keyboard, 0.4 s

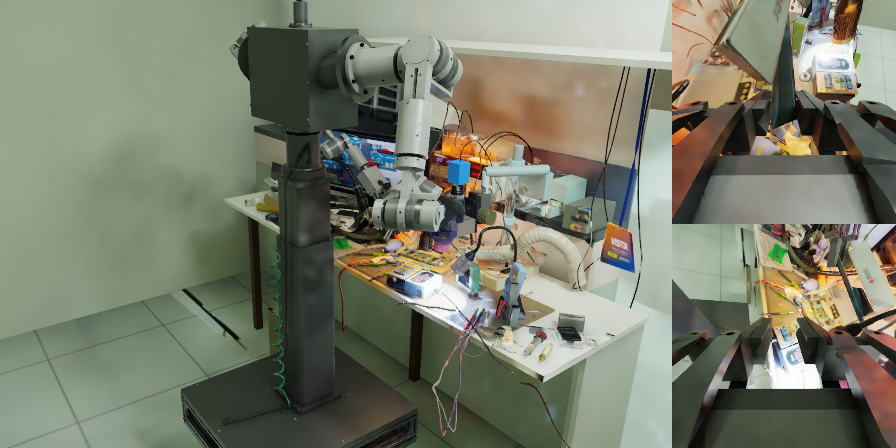R 179 679 1772, -3 71 70, 83 -37 42, 29. L 227 720 2075, 56 72 -42, -61 0 -80, 25. Base. Camera 907, 0 34 94, 100 0 0

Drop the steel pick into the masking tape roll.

R> z2 L> a2 w2 x11
